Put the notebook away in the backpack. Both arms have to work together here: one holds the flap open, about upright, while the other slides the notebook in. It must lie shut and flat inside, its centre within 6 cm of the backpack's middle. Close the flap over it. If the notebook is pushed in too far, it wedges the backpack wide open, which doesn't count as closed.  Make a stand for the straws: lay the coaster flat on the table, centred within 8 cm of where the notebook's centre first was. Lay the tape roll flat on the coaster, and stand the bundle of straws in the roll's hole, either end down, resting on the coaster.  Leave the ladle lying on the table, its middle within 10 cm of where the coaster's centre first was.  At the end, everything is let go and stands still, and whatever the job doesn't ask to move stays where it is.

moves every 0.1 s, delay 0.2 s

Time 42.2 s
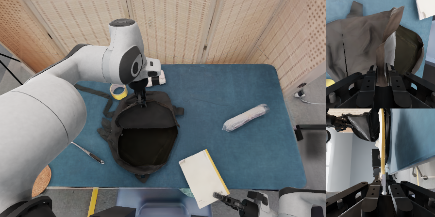C565 R551705244408502540502600501004e612585221 L476663329507597477507476403015e440561235

R494485497497497500496
R494491496497498500496
R494494495497498501496
R494496495497498501496
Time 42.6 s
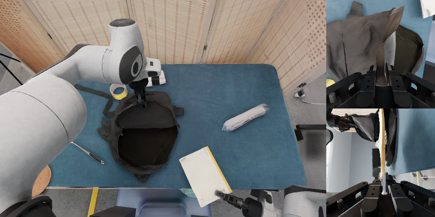C565 R551700245408503540504600501004e607579219 L476663329507597477507476403015e440561235

R494496496497498501496
R495496496497498500496
R497497497
R499498498
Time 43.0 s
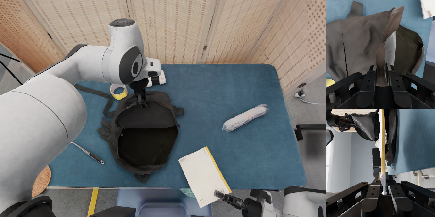C565 R550700245408503539503600499004e606578219 L476663329507597477507476403015e440561235

R501500498
R502501498
R501502498
R501502498
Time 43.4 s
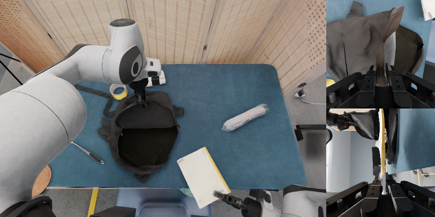C565 R549699244408504538503600498004e605577219 L476663329507597477507476403015e440561235

R500502498
R500502499
R499502499
hold
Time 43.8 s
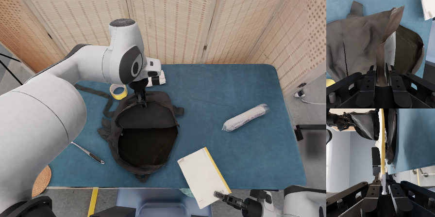C565 R550699244408504538504600498004e605576219 L476663329507597477507476403015e440561235

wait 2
R497495506498497499496
R493489512496494498496
R487475524492488496496
R482463535488484493496
R477454544486481491496
R473447548485481489496
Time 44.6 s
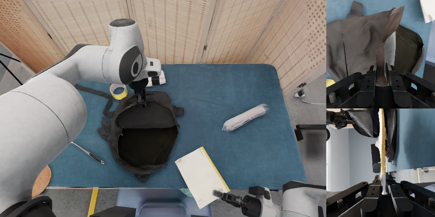C565 R548697246405506532504600493004e600573219 L476663329507597477507476403015e440561235

R465452544486484489496
R460460539487489490496
R455476529489496492496
R452489521491501494496
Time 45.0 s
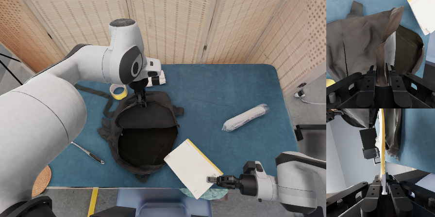C565 R539686258402518510516597480004e580562217 L476663329507597477507476403015e440561235

R451502514492505495496
R451509509493507495496
R453511509494508496496
R456511511496508496496
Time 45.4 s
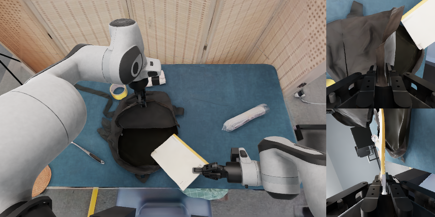C565 R523683265403526506523593471004e567558214 L476663329507597477507476403015e440561235

R460510516497509497496
R463509520497510497496
R466509523498510498496
R468510525498510499496
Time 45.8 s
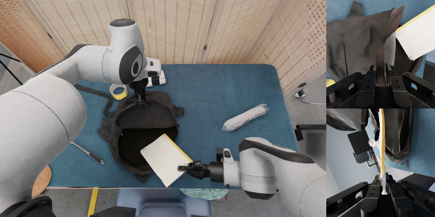C565 R511686268405528510524591467004e563558215 L476663329507597477507476403015e440561235

R470511527499510500496
R470512529499510501496
R471512532500510501496
R471513533501510501496
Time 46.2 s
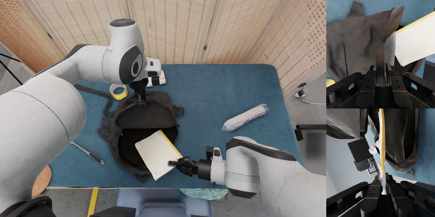C565 R502688273407531518522590463004e559558217 L476663329507597477507476403015e440561235

R472513533502510501496
R473513532502509501496
R475513531502509501496
R476512531501509500496
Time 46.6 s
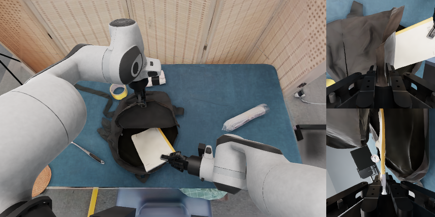C565 R494691279409531526519590460004e559560222 L476663329507597477507476403015e440561235

R477512531501509500496
R477511531501509500496
R478510529502509501496
R479510528502508501496
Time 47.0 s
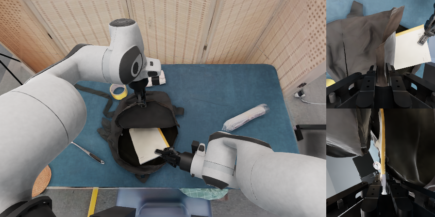C565 R488694286411531533516590459004e559563228 L476663329507597477507476403015e440561235

R485509521502506500496e498512519
R491507516501504500496e498509514
R495505512501503500496
R498503511502503500496
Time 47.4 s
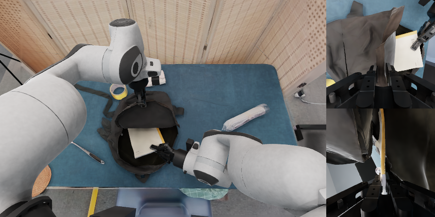C565 R483696291413530538513590458004e559566233 L476663329507597477507476403015e440561235

R499502511502503500496
R499501511502503500496
R498501509
R498501506
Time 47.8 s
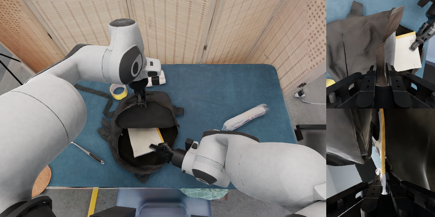C565 R483696292413530539512590458004e558566234 L476663329507597477507476403015e440561235

R499501503
hold
hold
hold
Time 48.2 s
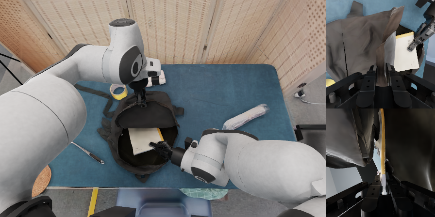C565 R482697294414530541512591459004e558567235 L476663329507597477507476403015e440561235

hold
hold
R500496501500500499514
R500494502500500499510
R499490503500500500524
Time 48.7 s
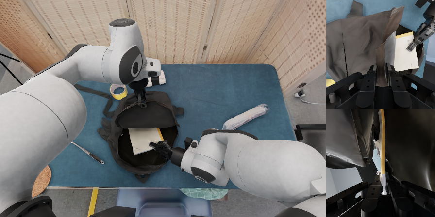C565 R482697294414530541512591459005e558567235 L476663329507597477507476403015e440561235

R499488503500500500516
R498492501501497495515
R497496499502494490507
R495502497504490483507
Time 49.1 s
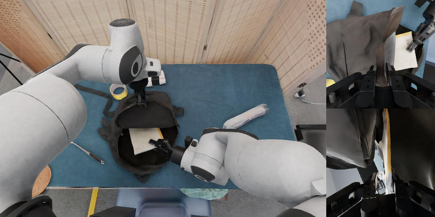C565 R482696295414530542513591460030e557567235 L476663329507597477507476403015e440561235

R493505495506486478505
R492507494508483475509
R493508494509482474505
R493511496506484474510
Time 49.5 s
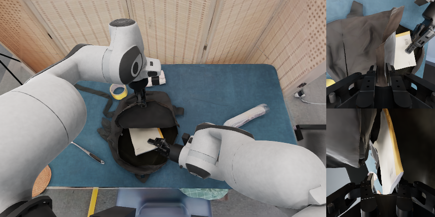C565 R481699295418545535533588467039e554565232 L476663329507597477507476403015e440561235

R493514498502486474506
R492516500498489475512
R491517502495492476508
R495516502493495480509
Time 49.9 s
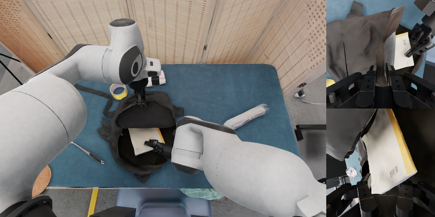C565 R479703294428565526561576478049e549565231 L476663329507597477507476403015e440561235

R500515501493497484500
R511510499494498489500
R520505497496499493500
R530492493498498498500 L501504494503500500490
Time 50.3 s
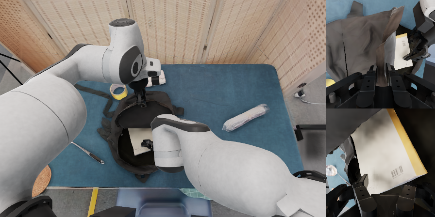C565 R478707293439577519574564479057e546566232 L476663329507597477507476403015e440561235

R539481488499497502500 L501508489505500500490
R548468484500495507500 L502513483508500501490
R554458480501493509500 L502516478510500501490
R564453479501491512500 L502514477511500501490
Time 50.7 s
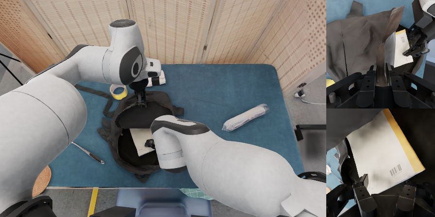C565 R485706293439578516576563481057e548564229 L476665329507597478507477403015e440561234

R570452478501488513500 L501511477511499501490
R568458478500488512500 L501511476511498501490
R563464479499489511500 L501513474512498501490
R547474480499491508500 L501514474512498501490
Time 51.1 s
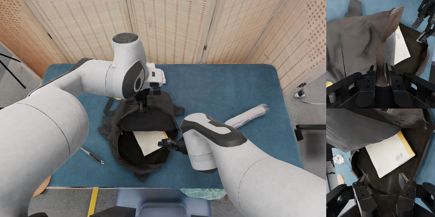C565 R502693292427568511568573492057e552558217 L477669325506599485506484401015e439559230

R534482482499492506500 L501514474512498501490
R519490483498493504500 L500508478509498501490
R509495484498495502500 L500503482507498501490
R504497487498496501500 L499500486505498501490
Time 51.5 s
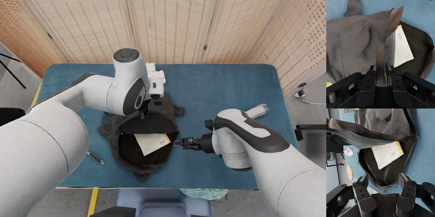C565 R514687291422562507562578496057e555556211 L477674321505600492505492400015e439557225

R502498488498497500500 L499499488503498500490
R503498489498498500500 L499499489503498500490
R503498489 L499500489503498500490
R504498491 L499500490502498500490
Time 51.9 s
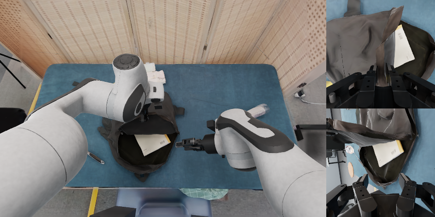C565 R515686290421561505561579498057e556556211 L477674320505600495505495400015e439557223

R504499492 L499500491
R503499494 L499500494
R501499496 L499501497
hold
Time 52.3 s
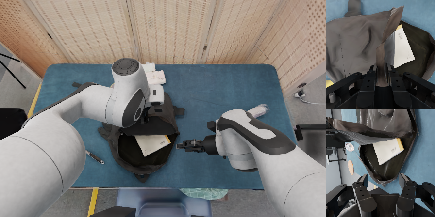C565 R516686288421561503561579498057e556556210 L478674318505600498506497400015e438556220

L499502501
L499501502
L499501502
L499501502
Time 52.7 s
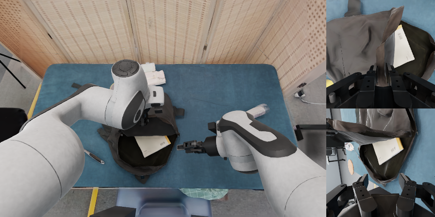C565 R516686287421561503561579497057e555556209 L477674317505600498507497400015e438556219

L500501502
L500501502
L500501502
L500501502
L501501502
L501500502
L501500502
L501499502
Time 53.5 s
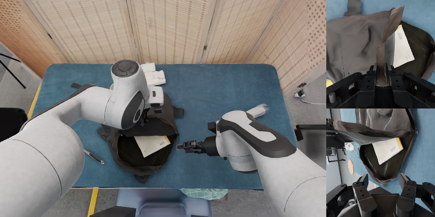C565 R516686287421561503561579497057e555556209 L477674317505600497507497400015e438556219

L502499502
R505501509500500499500 L501499502500500500520
R510501517 L501498502500500500520
R519501532500500497500 L501498502500500500520
R527502546500500495500 L501498501500500500513
R536504562500500494500 L506499497505501501508
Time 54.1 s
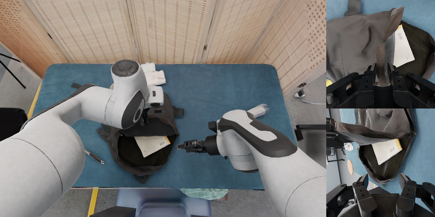C565 R517685288422562503562578497057e556556210 L477674317505600497508497400026e438556220

R541505572500500494500 L510500494510501503500
R544507579499501494500 L519501490520502505510
R545509581499501495500 L525501483528501506506
R548510580498502493500 L531501471530498506512
